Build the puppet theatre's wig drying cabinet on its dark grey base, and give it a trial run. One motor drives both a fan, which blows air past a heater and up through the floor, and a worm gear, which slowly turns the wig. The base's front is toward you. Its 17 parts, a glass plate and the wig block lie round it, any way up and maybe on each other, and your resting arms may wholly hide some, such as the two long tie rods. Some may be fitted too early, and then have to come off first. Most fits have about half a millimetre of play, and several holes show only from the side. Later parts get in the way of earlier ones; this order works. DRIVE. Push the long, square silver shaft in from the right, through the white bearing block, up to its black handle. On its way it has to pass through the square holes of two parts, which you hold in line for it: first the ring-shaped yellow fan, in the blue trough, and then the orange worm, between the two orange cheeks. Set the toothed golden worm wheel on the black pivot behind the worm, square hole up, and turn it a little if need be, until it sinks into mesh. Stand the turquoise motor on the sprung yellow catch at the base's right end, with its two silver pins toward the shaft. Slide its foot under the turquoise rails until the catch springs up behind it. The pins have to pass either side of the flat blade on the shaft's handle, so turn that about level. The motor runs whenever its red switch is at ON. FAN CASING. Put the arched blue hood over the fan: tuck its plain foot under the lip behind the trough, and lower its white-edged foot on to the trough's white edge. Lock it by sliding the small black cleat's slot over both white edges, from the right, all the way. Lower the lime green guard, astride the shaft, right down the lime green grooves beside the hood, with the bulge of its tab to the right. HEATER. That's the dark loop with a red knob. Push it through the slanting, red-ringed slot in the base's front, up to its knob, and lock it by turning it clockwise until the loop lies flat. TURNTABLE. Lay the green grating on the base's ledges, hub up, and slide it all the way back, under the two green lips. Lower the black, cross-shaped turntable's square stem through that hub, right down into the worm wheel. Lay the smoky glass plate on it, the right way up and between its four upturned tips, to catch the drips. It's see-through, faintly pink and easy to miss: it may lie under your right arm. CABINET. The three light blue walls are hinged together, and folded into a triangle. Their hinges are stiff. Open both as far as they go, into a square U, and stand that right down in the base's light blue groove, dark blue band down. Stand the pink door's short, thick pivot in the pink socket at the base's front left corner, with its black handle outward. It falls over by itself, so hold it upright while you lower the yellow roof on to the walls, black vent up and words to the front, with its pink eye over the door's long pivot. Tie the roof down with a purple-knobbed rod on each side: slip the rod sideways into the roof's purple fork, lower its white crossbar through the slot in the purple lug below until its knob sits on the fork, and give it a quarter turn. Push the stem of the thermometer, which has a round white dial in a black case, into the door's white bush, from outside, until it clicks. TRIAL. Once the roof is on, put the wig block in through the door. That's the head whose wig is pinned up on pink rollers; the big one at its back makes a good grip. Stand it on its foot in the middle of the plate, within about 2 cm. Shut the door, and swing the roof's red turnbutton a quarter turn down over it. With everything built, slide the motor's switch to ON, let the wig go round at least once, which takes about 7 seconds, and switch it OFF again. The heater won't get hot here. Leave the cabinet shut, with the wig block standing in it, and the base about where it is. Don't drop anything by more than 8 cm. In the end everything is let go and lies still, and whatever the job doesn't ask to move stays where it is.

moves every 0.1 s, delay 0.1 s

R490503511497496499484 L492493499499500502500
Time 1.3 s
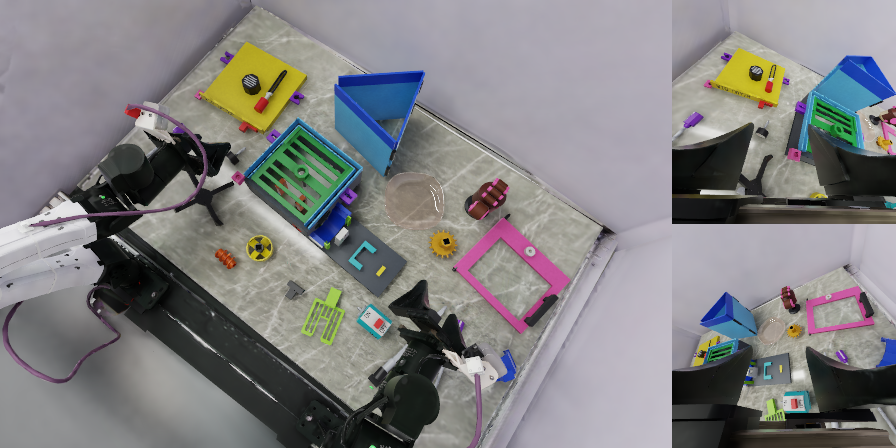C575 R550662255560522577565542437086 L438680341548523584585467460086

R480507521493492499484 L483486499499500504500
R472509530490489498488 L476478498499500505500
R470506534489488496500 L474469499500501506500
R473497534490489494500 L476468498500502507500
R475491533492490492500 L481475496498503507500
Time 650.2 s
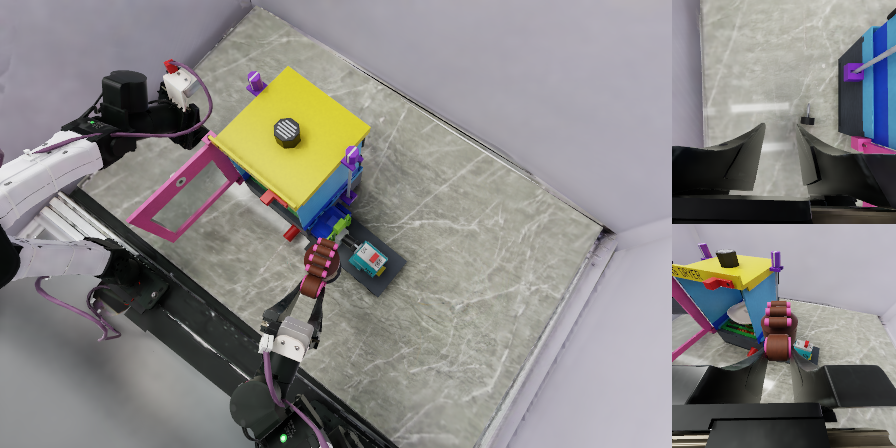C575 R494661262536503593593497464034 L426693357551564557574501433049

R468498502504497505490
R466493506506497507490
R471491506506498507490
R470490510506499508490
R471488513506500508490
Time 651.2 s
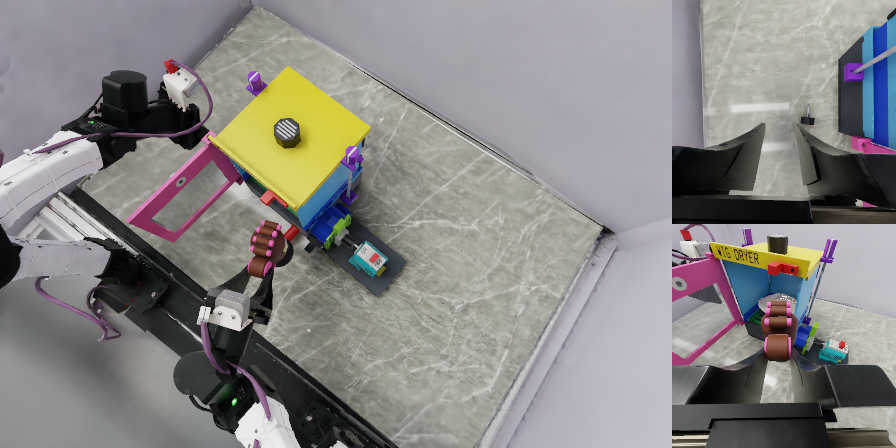C575 R470667271528504596596494473034 L426693357551564557574501433049

R486487512505505506490
R489490508504504505490
R492492505504503505490
R494492504504503505490
R493492505504503505490
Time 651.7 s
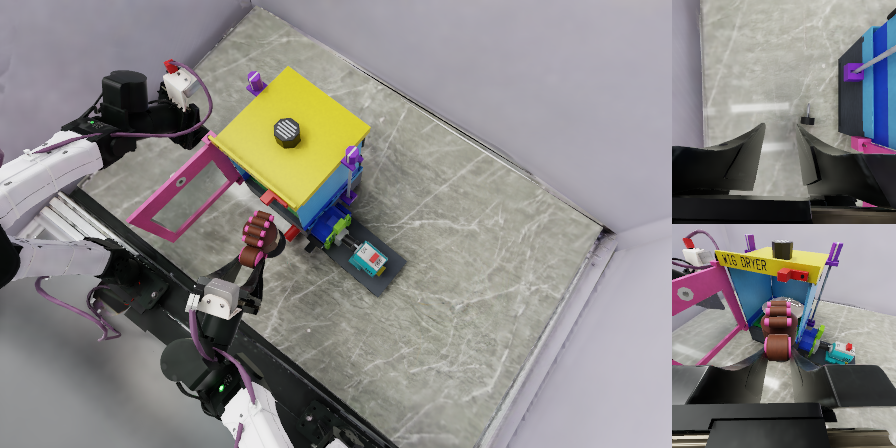C575 R466666276531503595595496470034 L426693357551564557574501433049

R492492506503503504490
R493492506503503504490
R493492505503504504490
R496493503503503504490
R498494501503503504490
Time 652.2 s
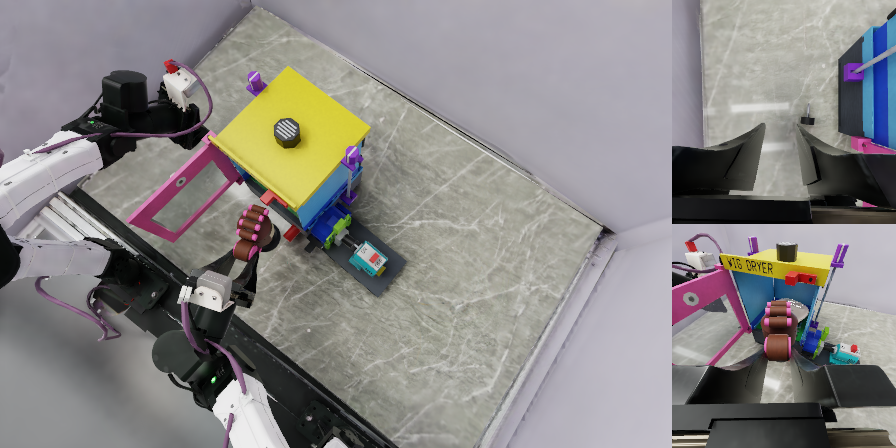C575 R463666279532503595595497468034 L426693357551564557574501433049

R500495499503502504490
R500494499503502504490
R500494499503502504490
R500494499503502504490
R499495499503502503490
R499496499502501503490
R498497499
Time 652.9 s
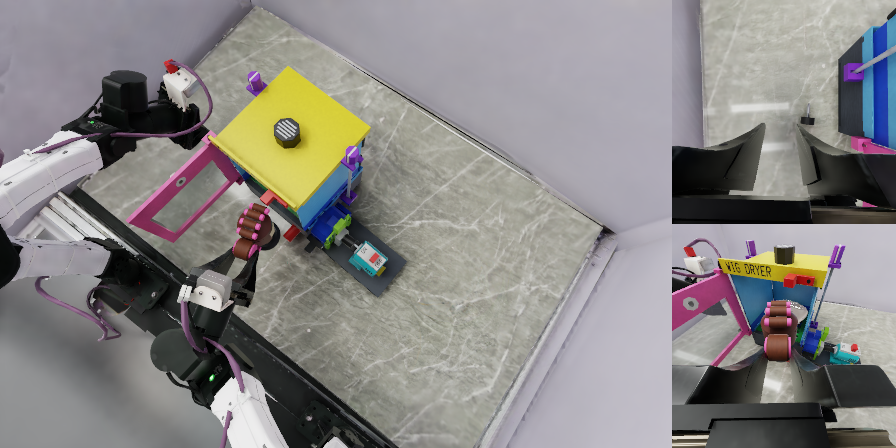C575 R463665279534502594594499466034 L426693357551564557574501433049

R498498499
R498498499
R498499499
hold
hold
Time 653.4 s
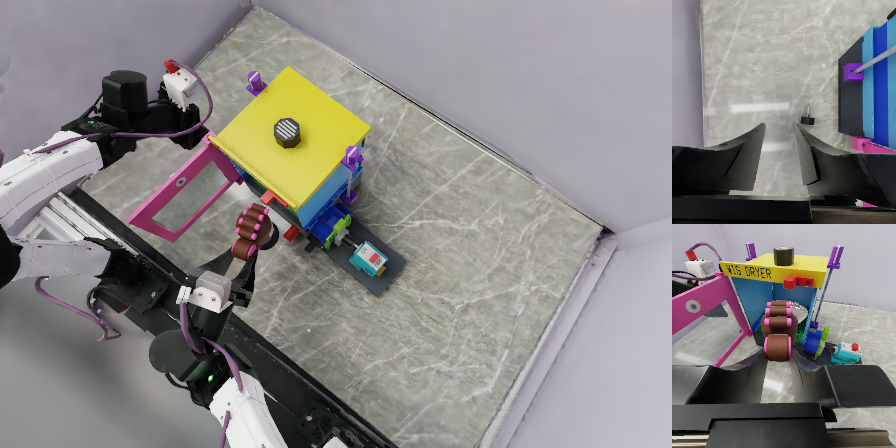C575 R463665279535501594594501465034 L426693357551564557574501433049

hold
hold
R502499505500501500490
R503499511
R505499516
R506503520499502498490
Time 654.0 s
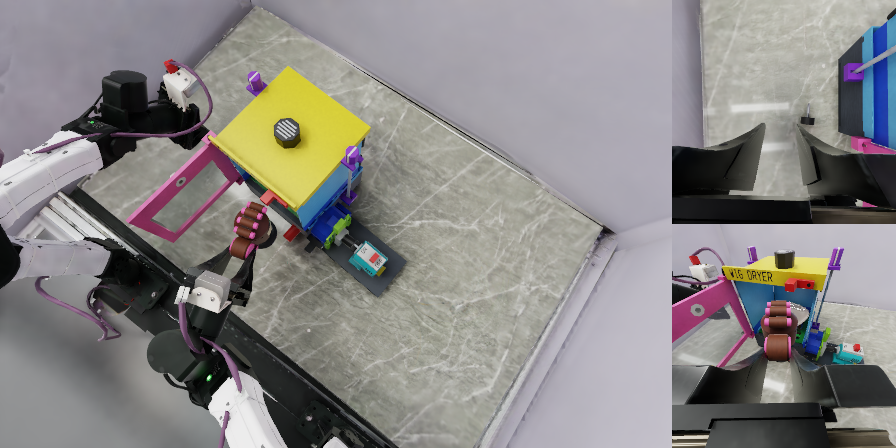C575 R462663280535501594594503465034 L426693357551564557574501433049

R508507522498502497490
R507508522498502497490
R505507521498502497490
R505506521498502498490
R504506521498503498490
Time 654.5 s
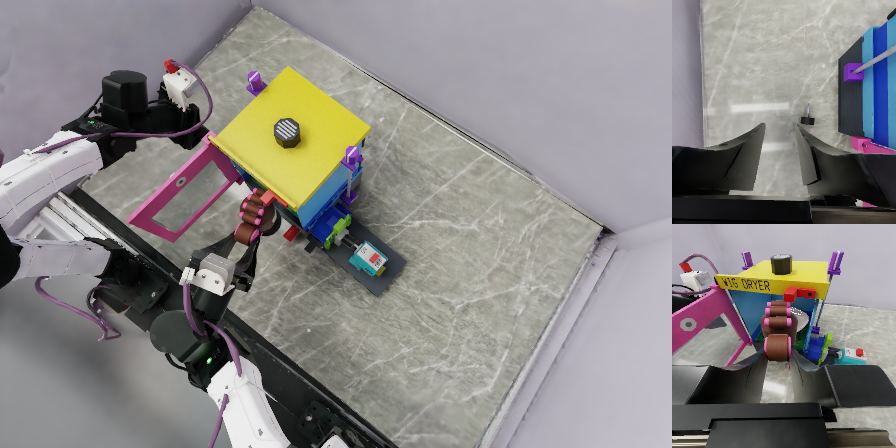C575 R464662286539500592592504461034 L426693357551564557574501433049

R505507520498505498490
R506508520498506497490
R507508520497507497490
R509508519497508497490
R511505519498509498490
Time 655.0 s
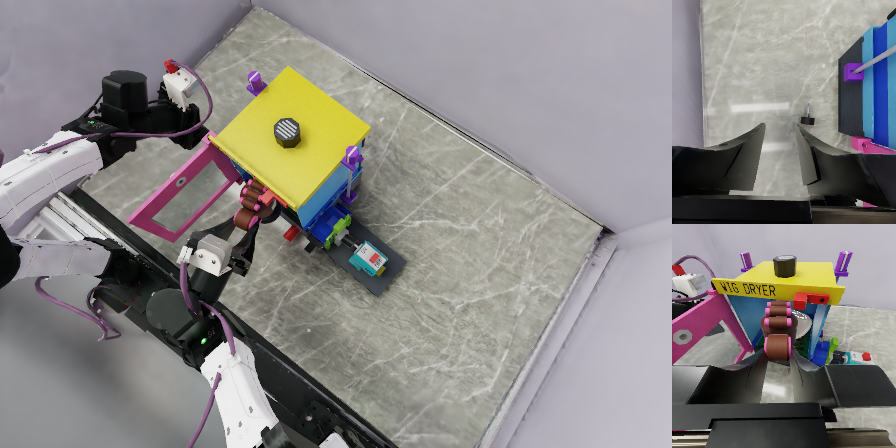C575 R464663293542501591591503458034 L426693357551564557574501433049

R512504519498509498490
R512504518499509499490
R512504518498509498490
R512504518499509499490
R512504519498510499490
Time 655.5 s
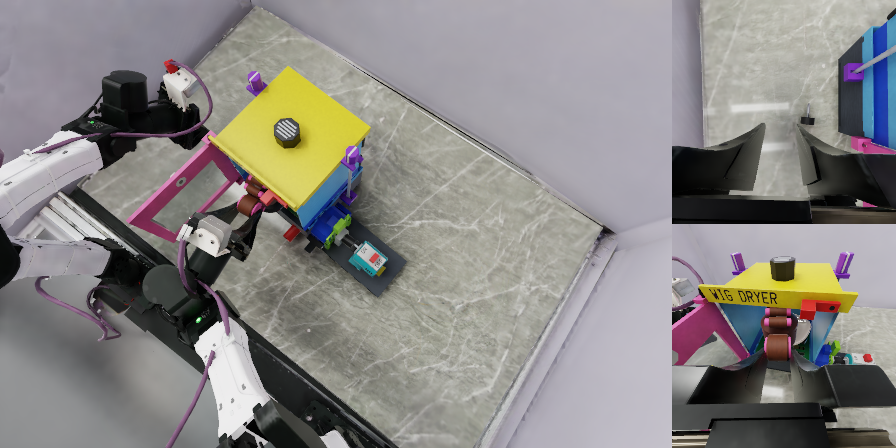C575 R465663299549501587587502451034 L426693357551564557574501433049

R512504519499510499490
R512504518499510499490
R512505518499509499490
R512504517498509498490
R512504518498509498490
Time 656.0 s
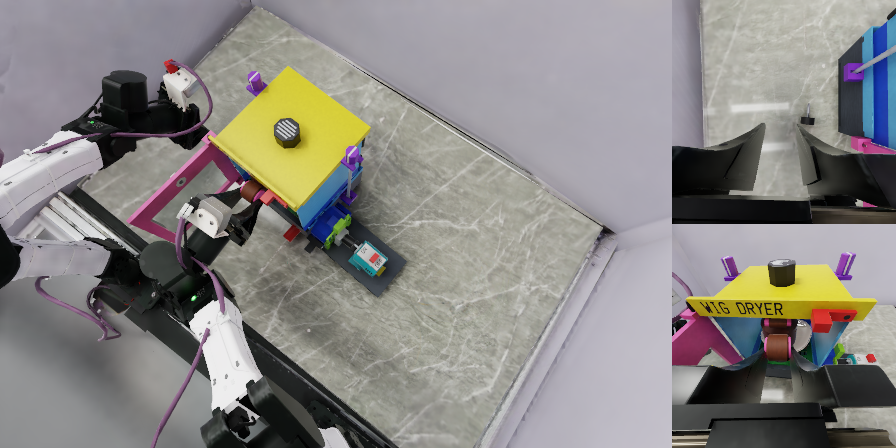C575 R466663306558501582582503442034 L426693357551564557574501433049

R512504518498509498490
R512505517498509498490
R514507515498508498490
R515508513497507498490
R515510512497506497490
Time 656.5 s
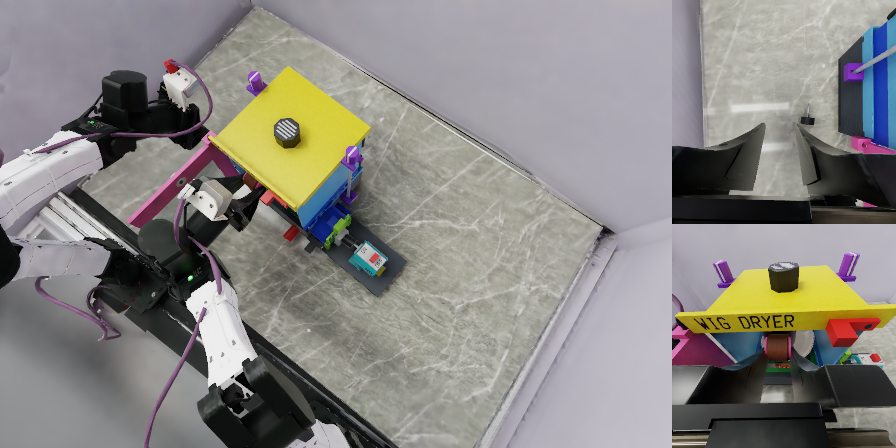C575 R468663312564501577577504436034 L426693357551564557574501433049

R515512511497505497490
R514513511497504497490
R514515511497504497490
R513513511497504498490
R513512510497503498490
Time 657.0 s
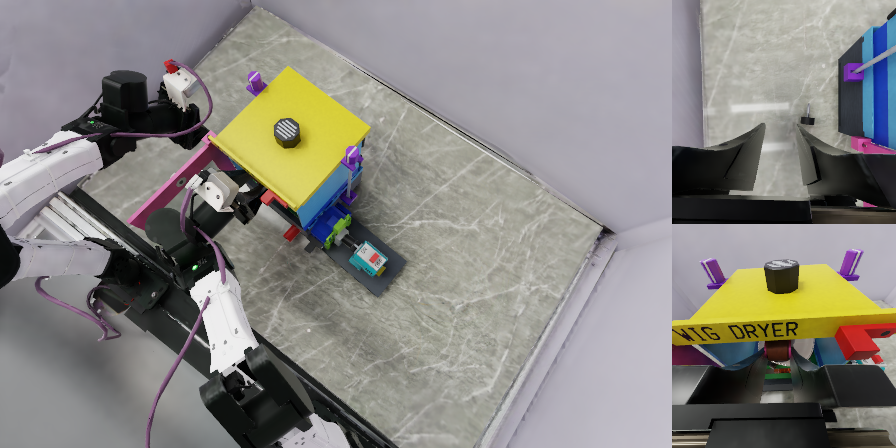C575 R470665316567501574574504433034 L426693357551564557574501433049

R512511508497503498490
R511512507497502498490
R510514507497502498490
R511515508497501497490
R511515509497501497490
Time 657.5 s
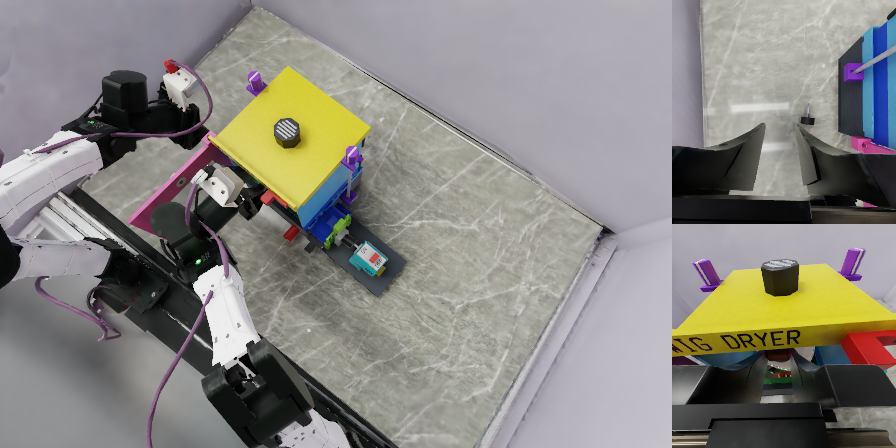C575 R472666317569501573573504432034 L426693357551564557574501433049

R510513508497501498490
R508510506497500498490
R507508505498500498490
R506508505498500498490
R505508504498500498490
R506508504498500498490
R505508504
